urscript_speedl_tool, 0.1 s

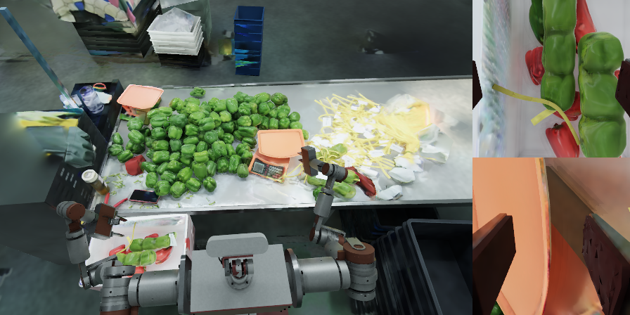R 349 1224 845, -20 67 72, 18 74 -64, 35. L -605 1229 428, 44 90 4, 7 1 -100, 72. Camera 1368, -2 82 57, 100 3 0

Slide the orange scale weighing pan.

speedl(in_tool([-0.003, 0.003, 0.013, 0.00, 0.00, 0.00]), a=5) # right
rq_move(150) # right
speedl(in_tool([0.000, 0.000, 0.000, 0.00, 0.00, 0.00]), a=5) # left
rq_move(40) # left
